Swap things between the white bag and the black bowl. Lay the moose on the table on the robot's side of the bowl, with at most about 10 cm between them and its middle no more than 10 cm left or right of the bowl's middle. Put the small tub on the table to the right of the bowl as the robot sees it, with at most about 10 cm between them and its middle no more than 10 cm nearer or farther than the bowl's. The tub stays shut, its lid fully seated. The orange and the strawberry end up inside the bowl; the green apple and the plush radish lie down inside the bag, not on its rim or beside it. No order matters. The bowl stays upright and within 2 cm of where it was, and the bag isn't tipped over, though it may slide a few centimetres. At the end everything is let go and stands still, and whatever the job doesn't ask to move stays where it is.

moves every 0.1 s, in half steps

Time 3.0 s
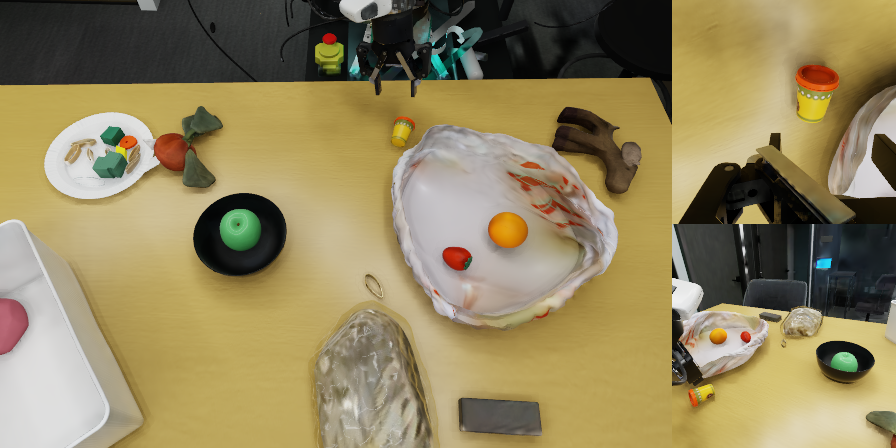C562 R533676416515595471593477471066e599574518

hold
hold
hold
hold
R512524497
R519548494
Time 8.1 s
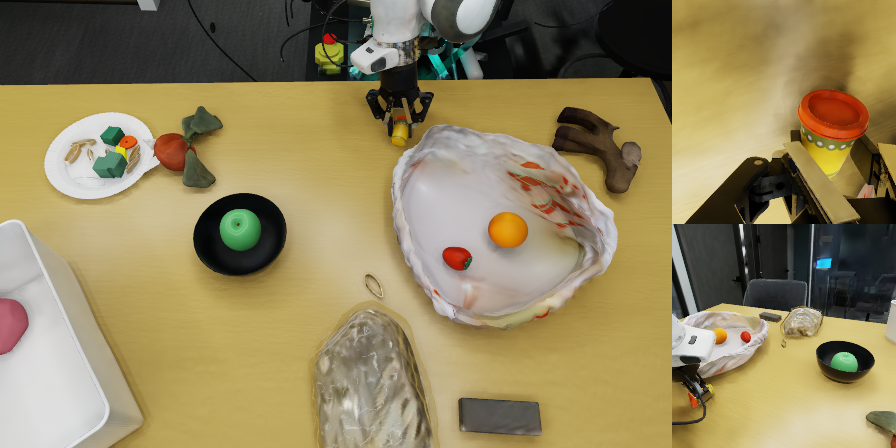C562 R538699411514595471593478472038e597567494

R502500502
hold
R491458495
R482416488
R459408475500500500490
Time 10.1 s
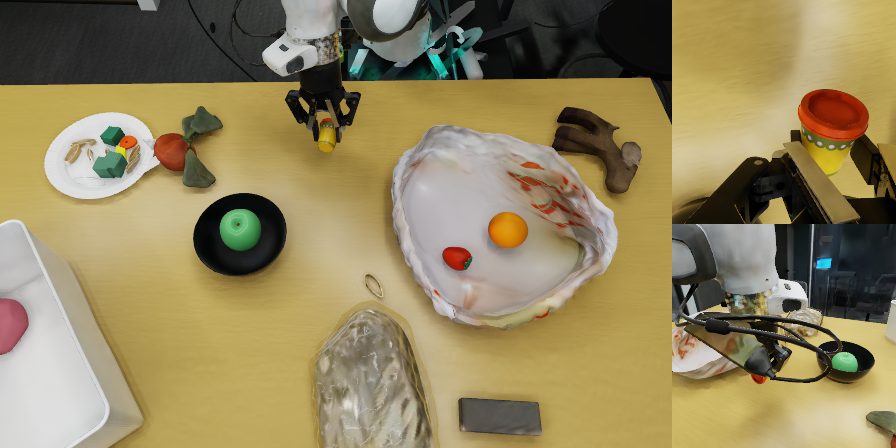C562 R497680392509597476597486483038e573557468

R406486422492486503490
R408484424492486503490
R406480422490486503490e379484466
R402478421490486503490e389492465
R406474422490486503490
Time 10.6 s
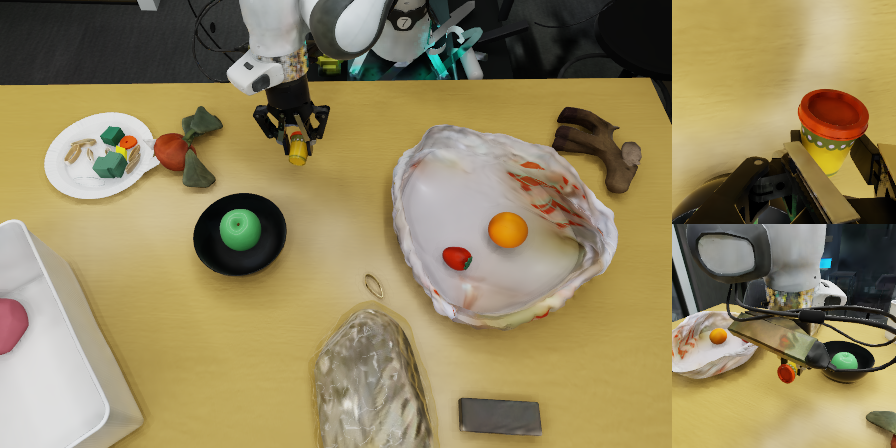C562 R483680384509597479599488489038e558556459

R402470421489486505490
R400468421489486505490
R409468426491486505490
R403468427493486507490
R397470428495484509490
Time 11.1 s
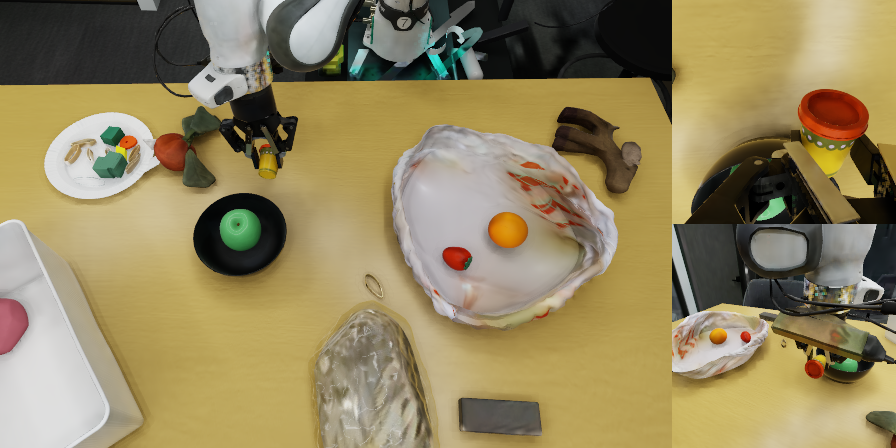C562 R469678375509597476599489495038e548559451

R399474429497486508490
R395476428497486510490
R391476426497486510490e474570414
R395476428495486511490e476574416
R390478422493486511490
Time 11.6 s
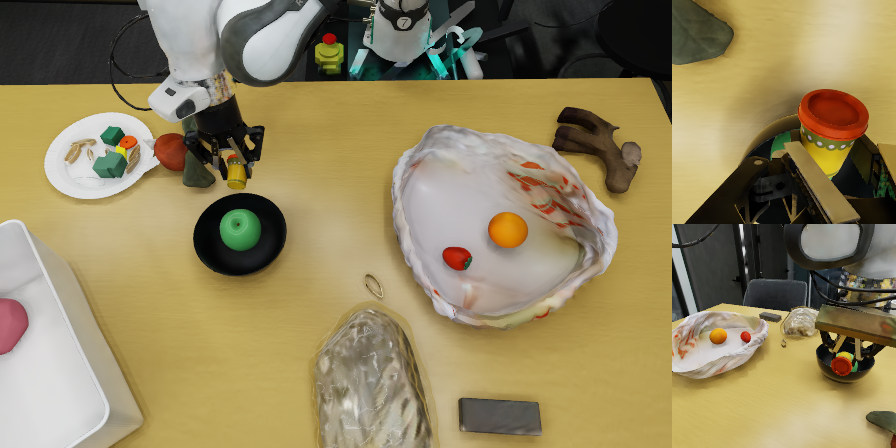C562 R455677368509597478600492502038e544567440

R386482419495486511490
R392484420495486511490e455588423
R388486421493486509490e456608419
R386490419493486509490
R388492425493486511490
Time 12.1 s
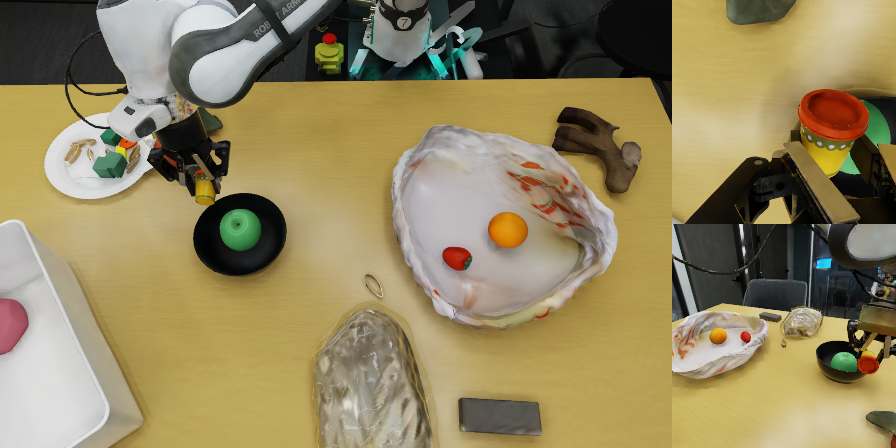C562 R442677360510597477599492506038e540583427

R391508428494488519490
R415514444501488522490
R441522459504488520490e488652451
R460514470504490516490e485596476
R465492476499492510490
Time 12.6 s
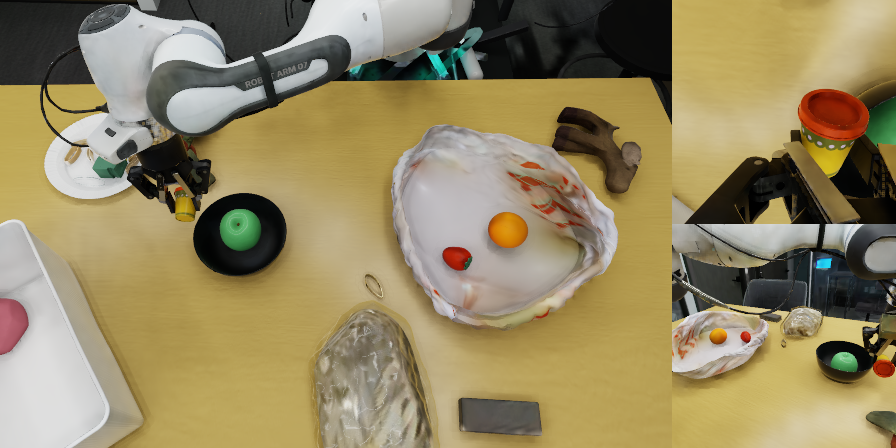C562 R433682355504598479600498509038e541610416

R467474480495494507490
R471464479493496505490
R476464483490496501490
R482478488494498501490
R487492495
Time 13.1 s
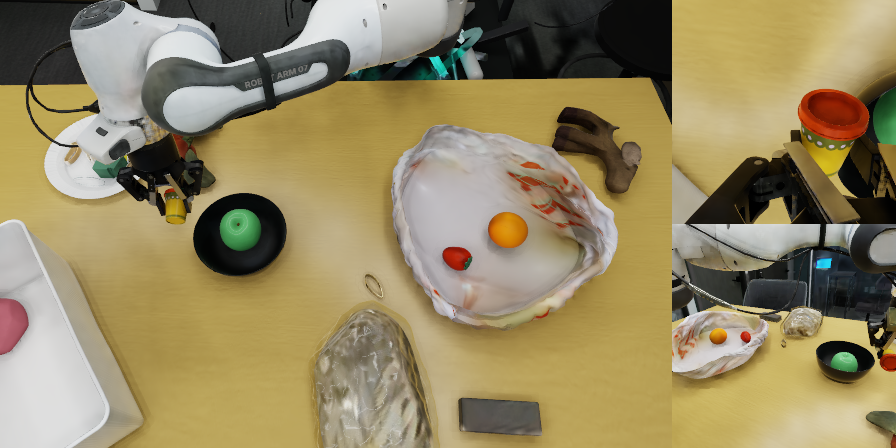C562 R431678351502597477599501513038e540613415

R488500503
R487502510
R486504514
R486504516
R486504516
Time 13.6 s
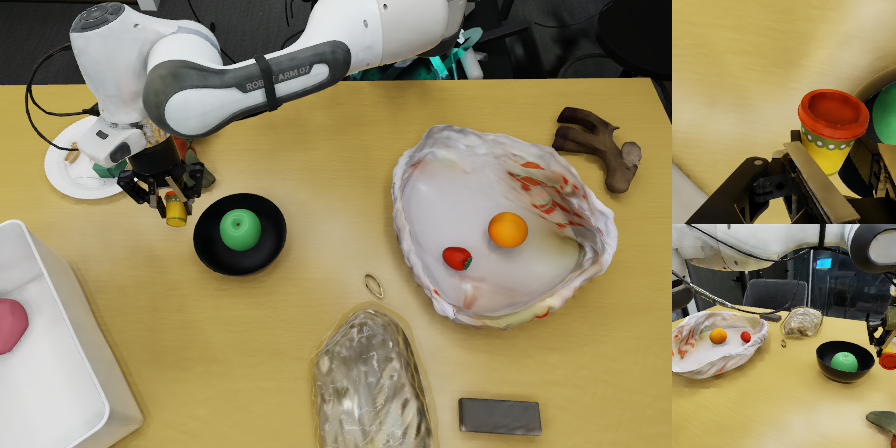C562 R431678351502597477599501514038e539613415

R486502514
R487498512
R489496511
R489496509
R491498509
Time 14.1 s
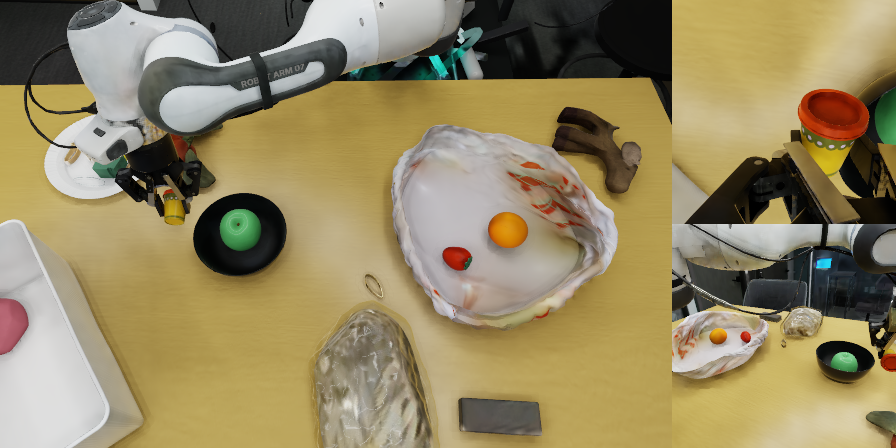C562 R430678351503597476599500512038e539613415

R493500507
R495502505
R495502505
R496502502
R496500502
